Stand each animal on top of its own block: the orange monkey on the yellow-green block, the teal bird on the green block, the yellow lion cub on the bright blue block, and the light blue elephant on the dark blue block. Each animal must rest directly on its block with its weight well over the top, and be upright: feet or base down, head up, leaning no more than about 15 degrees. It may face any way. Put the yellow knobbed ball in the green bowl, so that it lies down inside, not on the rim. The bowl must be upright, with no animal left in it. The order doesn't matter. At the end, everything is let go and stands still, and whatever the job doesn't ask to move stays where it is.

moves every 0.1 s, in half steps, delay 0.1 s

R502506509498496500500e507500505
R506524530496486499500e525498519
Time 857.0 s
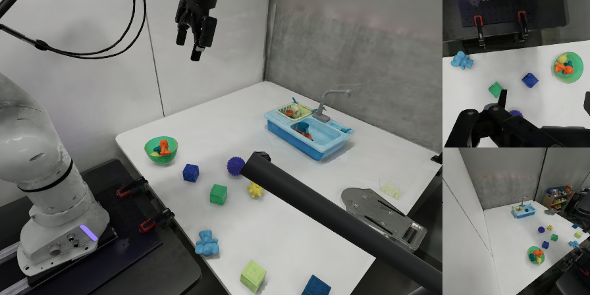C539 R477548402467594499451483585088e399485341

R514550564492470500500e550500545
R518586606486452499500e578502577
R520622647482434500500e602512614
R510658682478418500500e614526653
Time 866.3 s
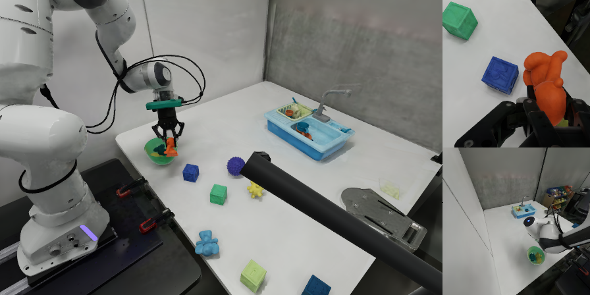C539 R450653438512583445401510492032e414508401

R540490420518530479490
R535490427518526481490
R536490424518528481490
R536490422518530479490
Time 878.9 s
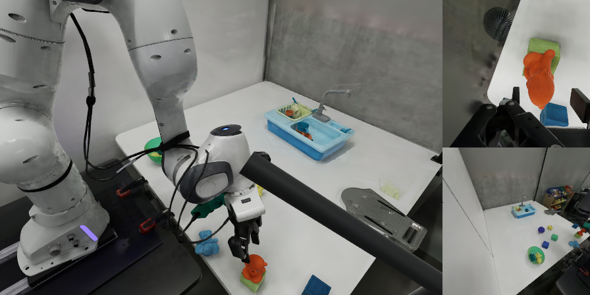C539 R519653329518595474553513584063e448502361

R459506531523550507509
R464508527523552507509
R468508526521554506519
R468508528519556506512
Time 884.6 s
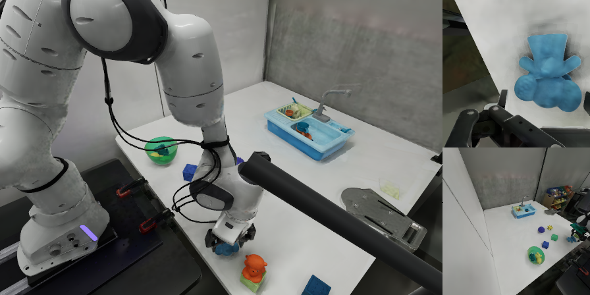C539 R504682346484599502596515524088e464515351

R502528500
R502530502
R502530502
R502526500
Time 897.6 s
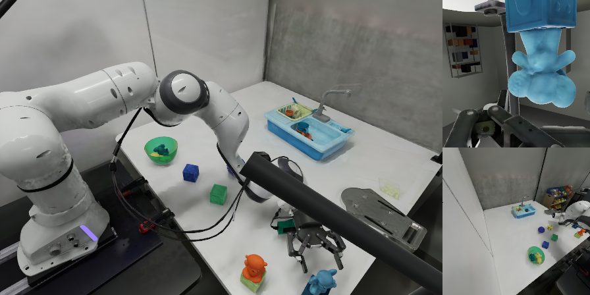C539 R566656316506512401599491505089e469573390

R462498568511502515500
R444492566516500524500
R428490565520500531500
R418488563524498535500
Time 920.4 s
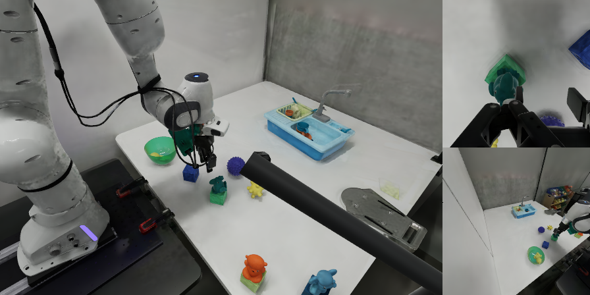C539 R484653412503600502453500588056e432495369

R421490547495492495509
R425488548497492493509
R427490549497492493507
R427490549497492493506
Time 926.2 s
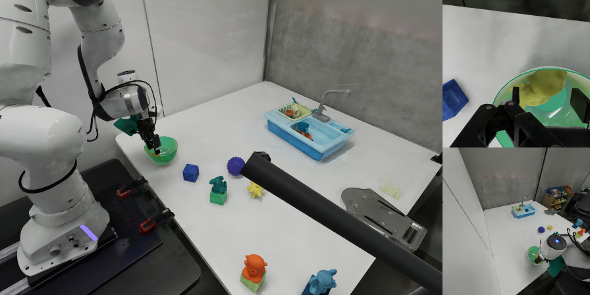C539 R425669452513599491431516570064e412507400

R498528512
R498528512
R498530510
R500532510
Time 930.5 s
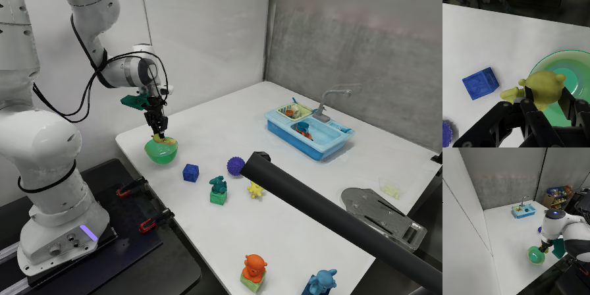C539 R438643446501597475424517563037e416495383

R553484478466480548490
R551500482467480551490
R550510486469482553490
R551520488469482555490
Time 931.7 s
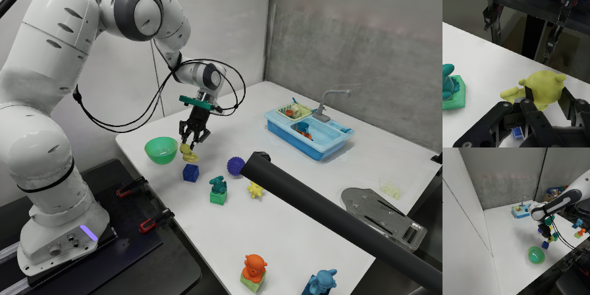C539 R466648431462565434411493544036e443523400

R498532518500496518490
R497524516501496515490
R495518513501498515490
R496516511501498515490
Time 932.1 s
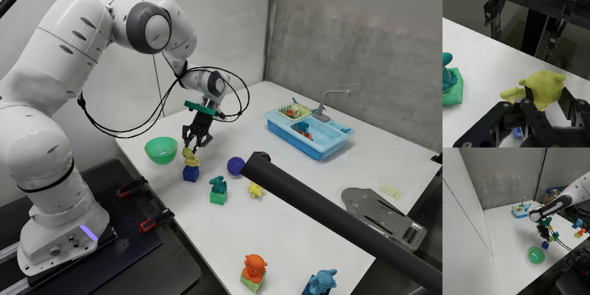C539 R467653431461563433411491544036e446529402

R494518509502496513490
R494520509502496513490
R494514509502498513490
R496510509504498513490
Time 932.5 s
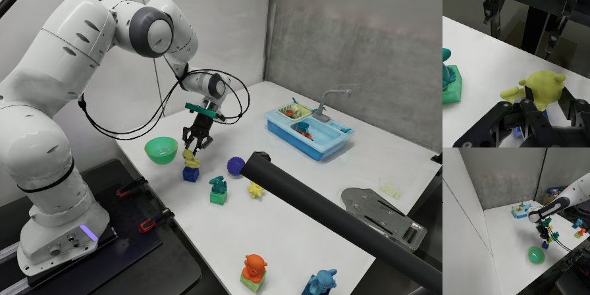C539 R467655432460562433411490544036e446531403

R496506509504498513490
R494502509504498511490
R494500509504498511490
R495500507504498511490
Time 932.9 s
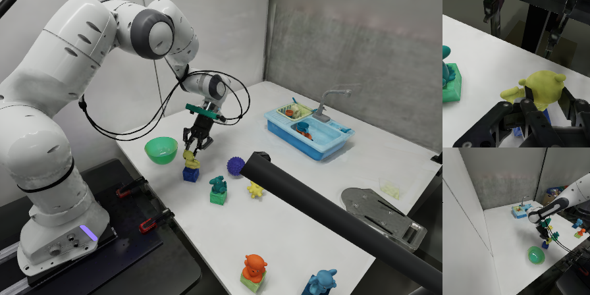C539 R467656432460562433411490544036e447532403

R493500507502498511490
R493502507500500508490
R493502507501502506490
R493502507
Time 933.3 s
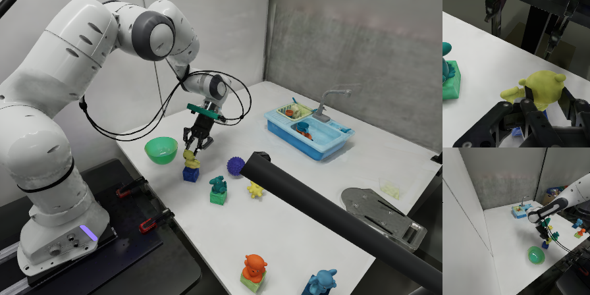C539 R467656432459561432410486542036e447533404

R493500505
R495498503
R498498502
hold
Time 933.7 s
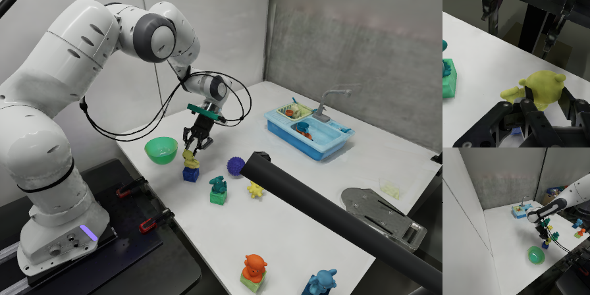C539 R467656433458561433411485543036e447534404

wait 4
R498506500498500498490
R500512500499500496490
R500518502497500493490
R500520502498500491490
R502524502498500491490
R503528505498500491490
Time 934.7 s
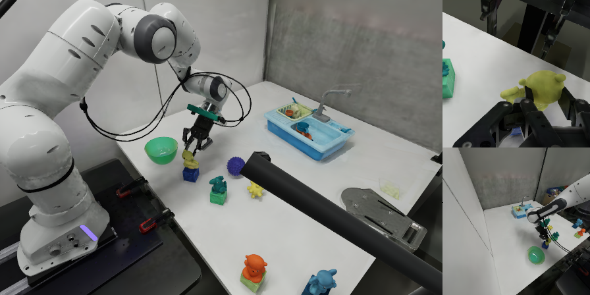C539 R466657433457560433411485543036e448535404

R505528505500500492490
R507524507500500492490
R507520507500500492490
R509514508500500492490
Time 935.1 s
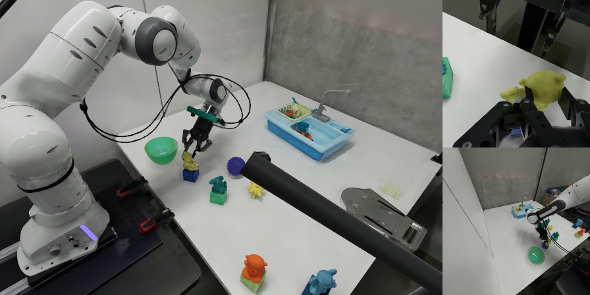C539 R465659432457560433411485543036e448536405

R507512507500498492490
R507512505500498492490
R507512504500498492490
R506508501499498494490
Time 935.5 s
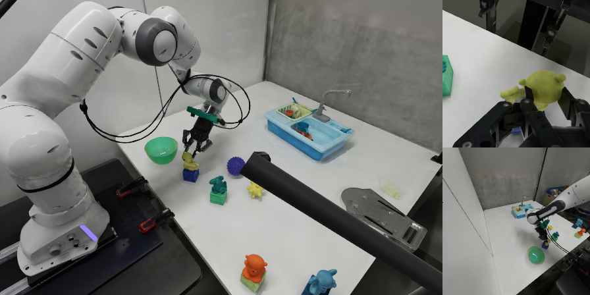C539 R465660434458561433411486544036e448536405

R507506497
R507502495
R507502495
R507502495
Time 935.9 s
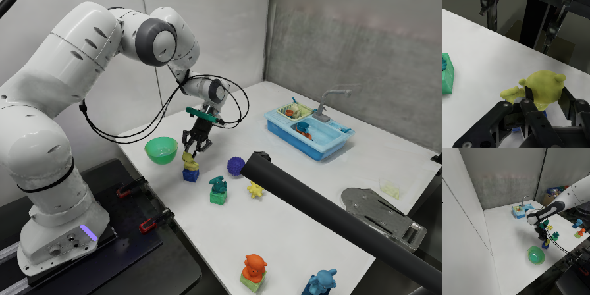C539 R466660434459561432411488543036e447536405

R505500497
R503500496
hold
hold
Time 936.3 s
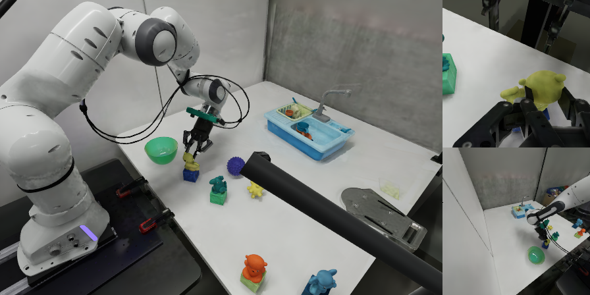C539 R466660433459562432411488543036e447536405

hold
hold
R498500500500500500540
R498500500500500500540
R498500500500500500540
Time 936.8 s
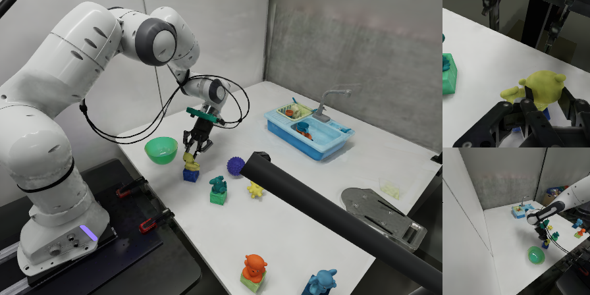C539 R467660433460562432410489543040e447536405

R498498500500500502531
R496498499500500502523
R496498499500500502513
hold
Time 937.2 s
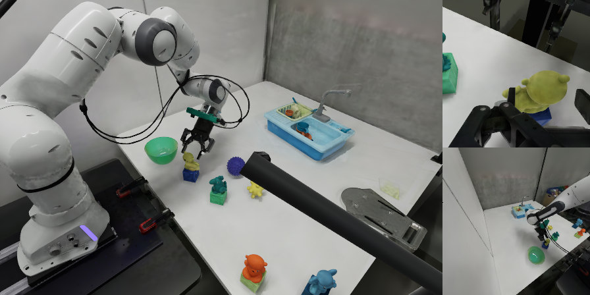C539 R467661433460562432410489543074e447537405

hold
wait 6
R513480519
R525462538
R555460531509504494500
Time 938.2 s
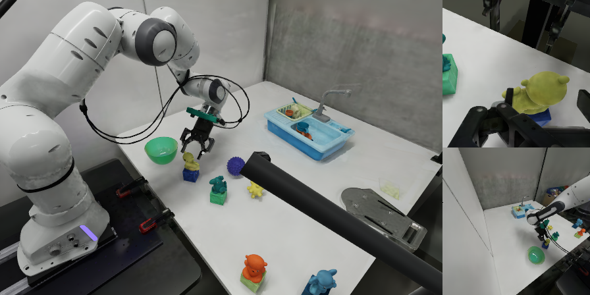C539 R467660433460561432410489543076e447536405

R579466522518506489500
R568478506516506491500
R577488483523506488500
R581496471526508485500
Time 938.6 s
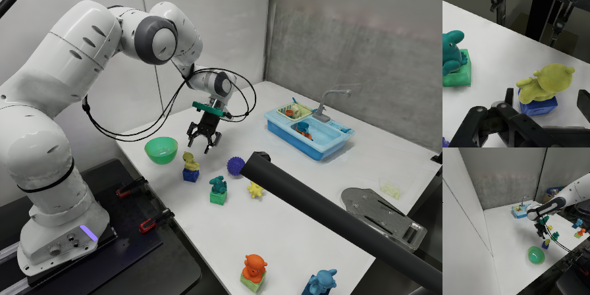C539 R475656437461566436411490544076e448535404

R586498458530508482500
R588494448531508480508
R586490446531508478508
R582488445531508478506
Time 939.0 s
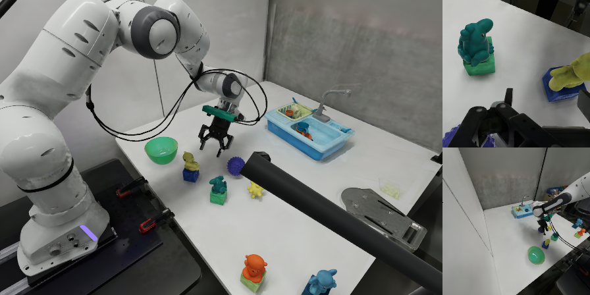C539 R489657432463577448413491548081e451529397

R580488445531508478504
R580490447531508480500
R580490447533508480500
R580490449533508480500
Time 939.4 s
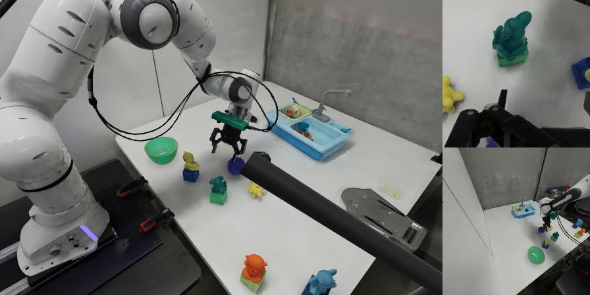C539 R504658424471588463414493551088e454522388

R579490451535510480500
R577490454534512482500
R576490456534512482500
R576490458534512482500
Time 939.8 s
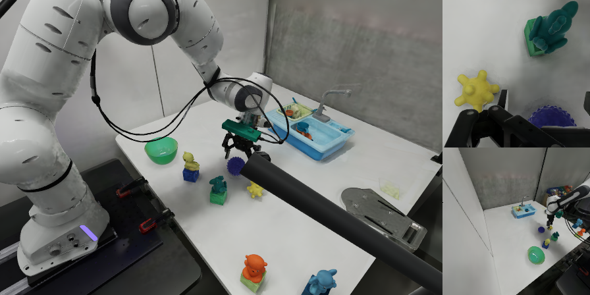C539 R517658417478595478416493554088e456518381

R573490462532512484500
R550488473525508487500
R543488480523508488500
R535488489522506490500
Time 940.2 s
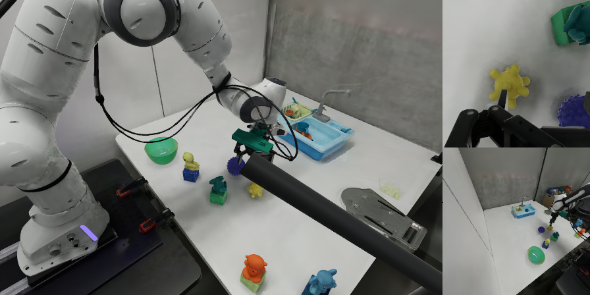C539 R528659410483598490418492557088e459517374

R532488492520506492500
R530488492520504492500
R526488493518504493500
R521488496516504493500
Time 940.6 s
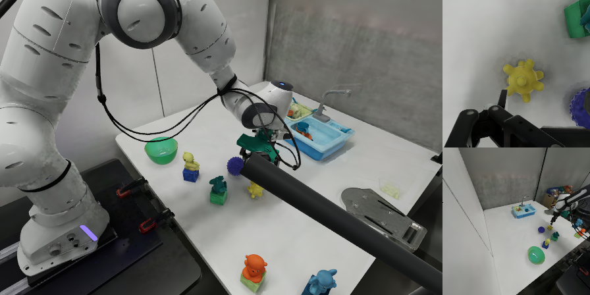C539 R532659408486599496419491558088e460517372

R516490499513504495500e496490487
R516490501513504495500
R516490499511504494500
R519490496511504494500
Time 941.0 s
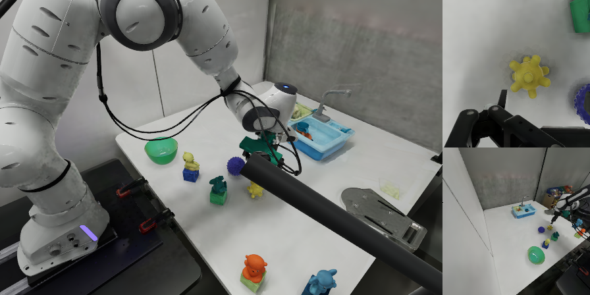C539 R535659407487599501420489559088e460517370

R516492493509502494500
R511492496507502495500
R506492499507502495500
R504492503505502497500
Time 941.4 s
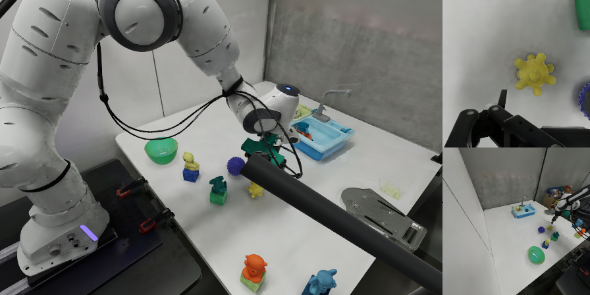C539 R537658406489599503420489559088e461517369

R501492504505502497500
R501492504505502497500
R502492502
R500492502
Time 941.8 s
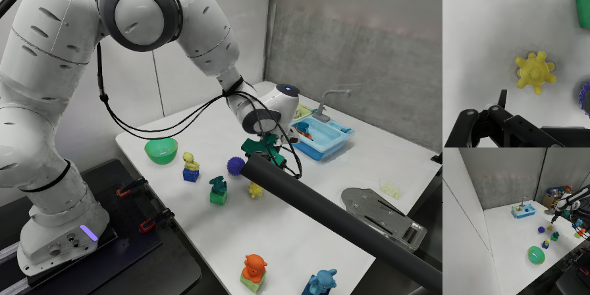C539 R537658407490599504420489559088e461516369

R498492500
R498494500
hold
hold
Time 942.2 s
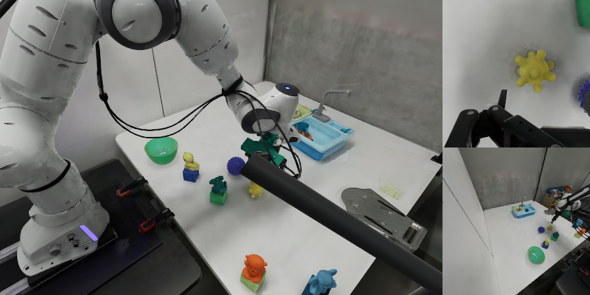C539 R537657407490599505420489560088e460516368

hold
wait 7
R498532500504498501500
R496562499506496499500
R494568499508498500500
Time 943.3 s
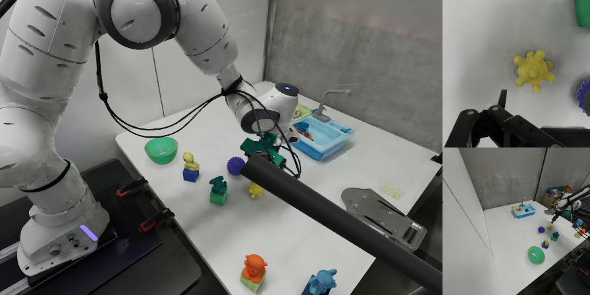C539 R537659407490599507420488559088e461516368

R494588501
R495590503
R498576508
R502570511
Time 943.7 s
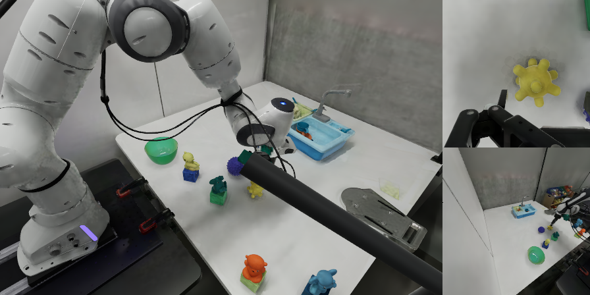C539 R534670406490599509420487558088e465521368

R505560513
R509552514
R512548513
R512540513
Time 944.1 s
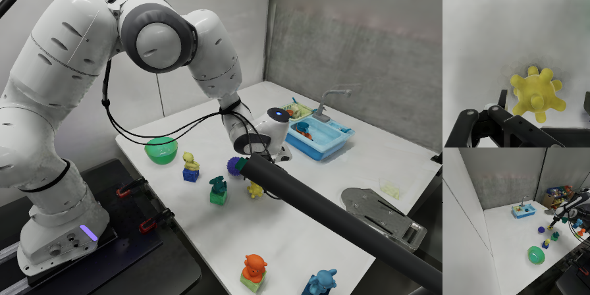C539 R533677406490599509420487558088e467525369

R512536511
R512534511
R512532511
R510534512
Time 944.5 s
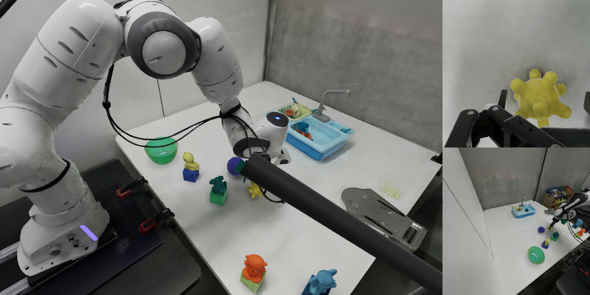C539 R533679406490599509420487558088e468528369

R510534512
R510528510
R510524510
R511518508
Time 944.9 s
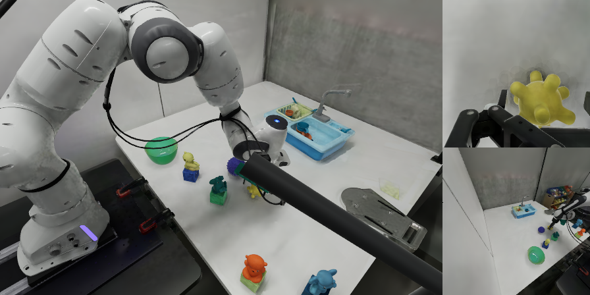C539 R533682407490599509420487558088e469530370

R511514508
R511514508
R511514508
R509512508
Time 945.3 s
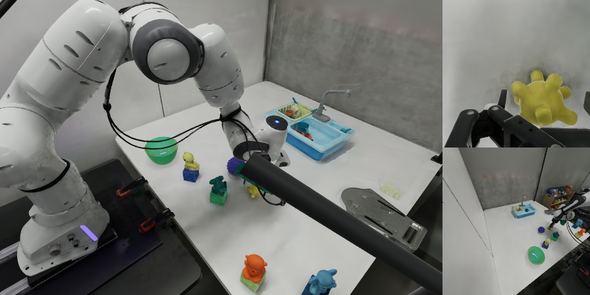C539 R534683407490599509420487558088e470531370

R505510505
R503506505
hold
hold
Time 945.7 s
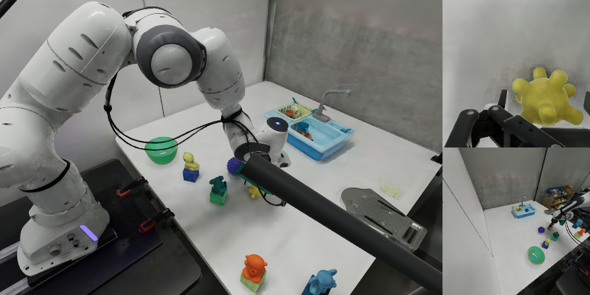C539 R534685408490599510420487558088e470532370

R499496496
R497496493
R497496493
R497496493
R497496495
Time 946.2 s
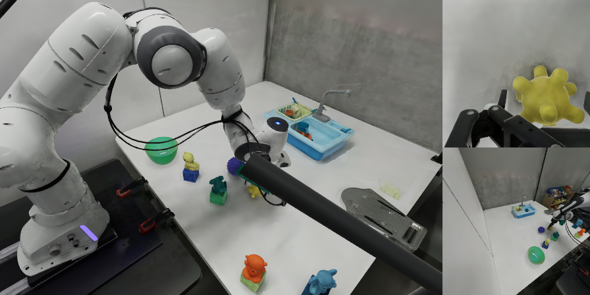C539 R535685408491599510420487558088e470532371

R496496497
R496496499
R494496499
R496496499500498502460
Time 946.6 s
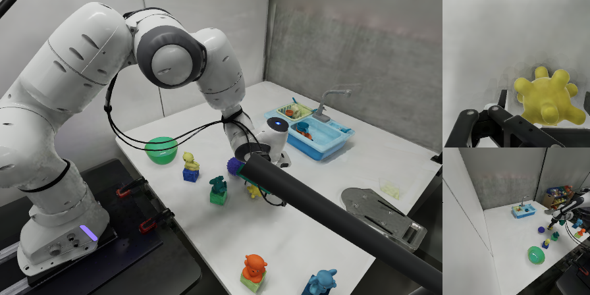C539 R535685408490599509420487558088e470532371

R496496497500498502460
R498496498500498500460
R500496498500500500460
R500496500500500500460
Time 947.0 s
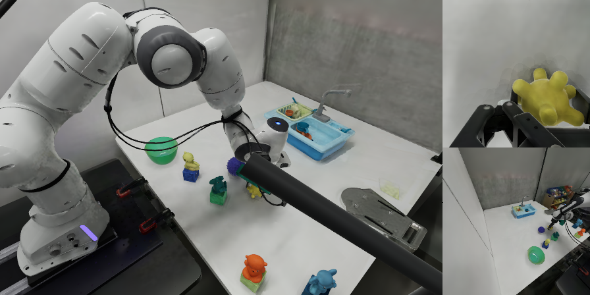C539 R534685408490599509419486558062e470532371

R500498500500500500460
R498500498500500500460
R498502498500500500460
R498502498500500500460
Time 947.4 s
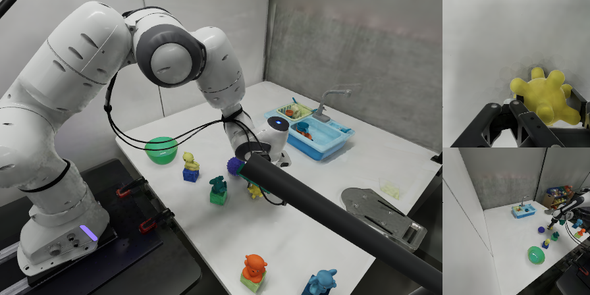C539 R535684408490599509419486558055e470532371

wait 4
R500470500
R500440500
R500410500
R496390499
R493380496
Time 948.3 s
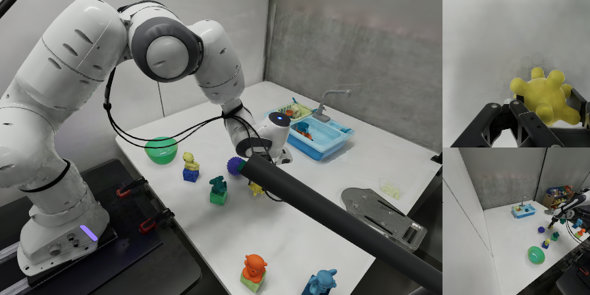C539 R535678408490599509419487557055e468528370

R491382496
R473388501
R458396508
R425404526498504500490
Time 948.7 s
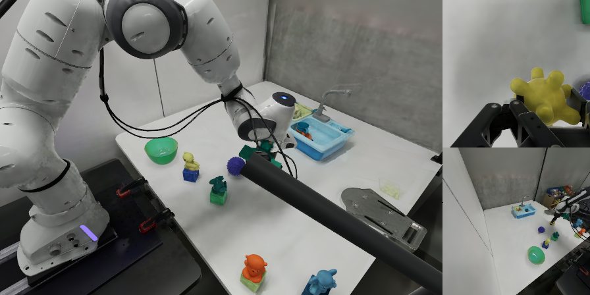C539 R535660409490599509418487556055e460516368

R400408543
R390418551496506497490
R392426550496506497490
R402432543497506495490
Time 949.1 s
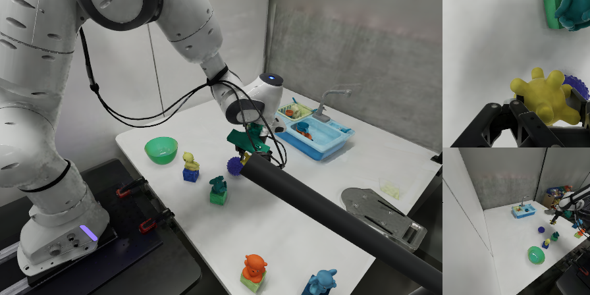C539 R524650414490599509418487556055e452507368

R434452525499506496490
R438458522499506496490
R440460527499506496490
R430460535497506493490
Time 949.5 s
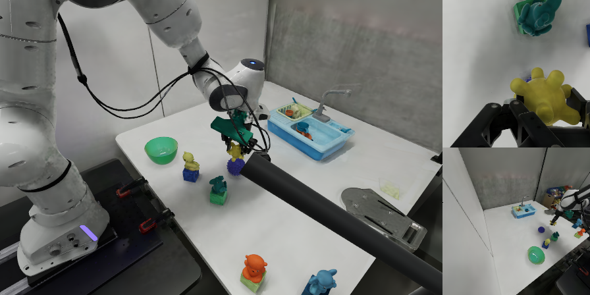C539 R511643419490599507418488556055e442500368

R422458545497506493490
R417458549498506491490
R417458547498506491490
R443468529498504491490
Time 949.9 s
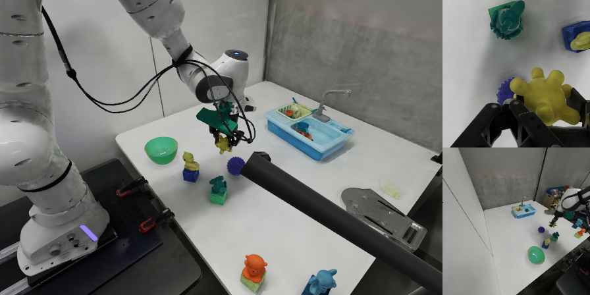C539 R500639425490599506418488556055e436496368

R445472528498504491490
R443474531498504489490
R433476540498506489490
R448480534498504489490
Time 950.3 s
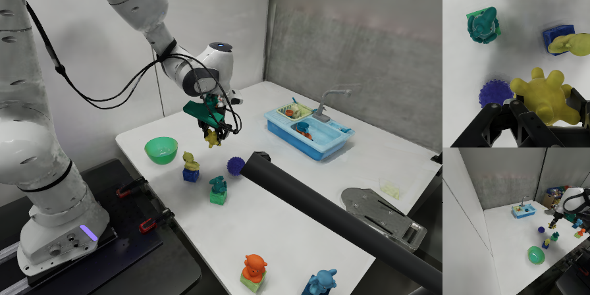C539 R489635430491599505418490556055e429493367

R444480536498504491490
R442480537498504491490
R432480543500504490490
R448484534500504490490
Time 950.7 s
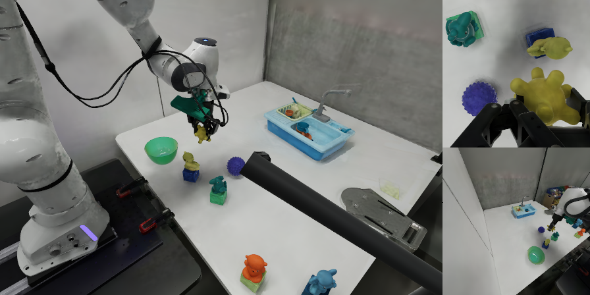C539 R480634435492600504418491557055e424491367

R443486538500504490490
R441488539500504492490
R432488545500504492490
R450490537500504492490
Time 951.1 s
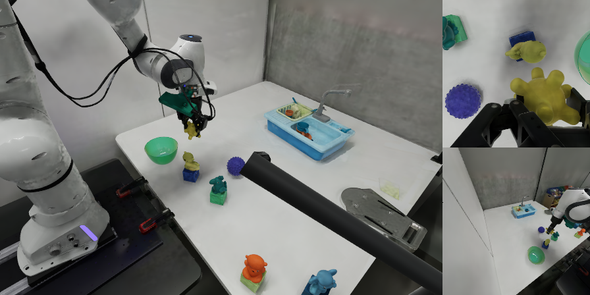C539 R470633439493600503418492556055e420490367

R447494540500504490490
R443498542500504490490
R431500547500504490490
R422506554500504490490
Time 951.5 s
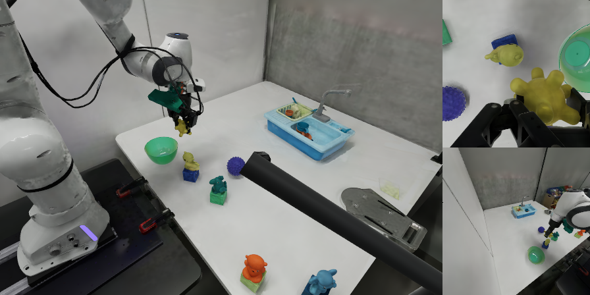C539 R459634445494600501418495557055e417490369

R420512555502504490490
R422518556502504492490
R422526556502504492490
R423532558501504494490
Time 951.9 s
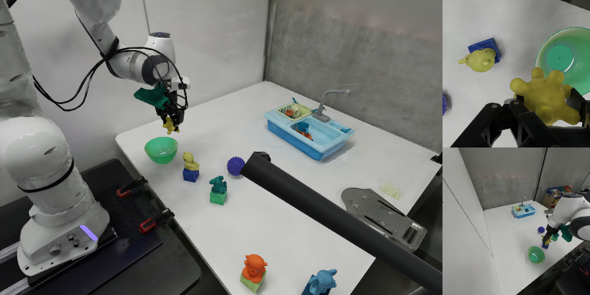C539 R447635450497600500417497556055e415490370

R422538562501506494490
R447530553503506496490
R453542554503504496490
R454552556503504496490
